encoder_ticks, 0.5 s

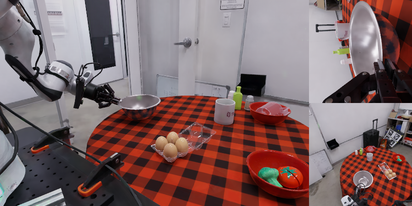R joints 72 83 -35 -70 -27 111 43, 570 293 88, 46 -82 -34, -18 29 -94, 9. Camera -16 -399 416, 73 59 -36, 62 -78 -3
2867,2991,1646,1246,1746,3308,2540,9

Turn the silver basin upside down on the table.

2873,2857,1671,1108,1617,3317,2100,0
